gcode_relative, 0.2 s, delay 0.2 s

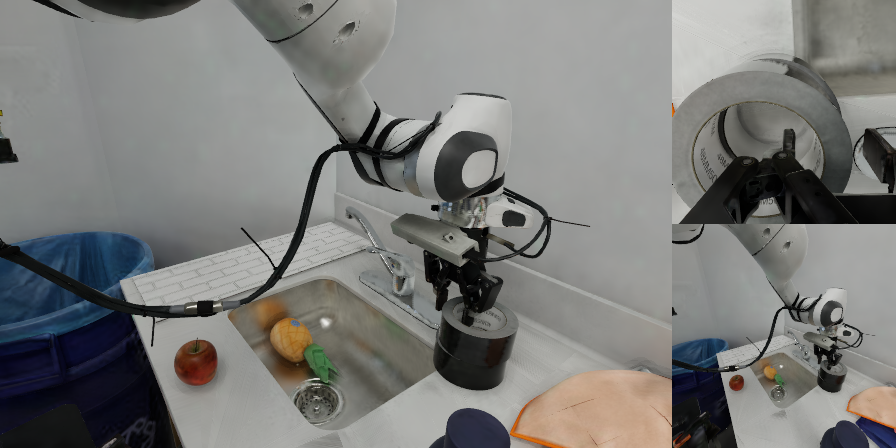R 687 -92 78, 0 0 -100, 22 98 0, 54. Camera 165 -341 455, 65 66 -37, 71 -70 -1

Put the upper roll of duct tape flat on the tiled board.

G91 G1 X-0.3 Y0.0 Z-0.1 A0.0 B0.0 C0.0 S54.2
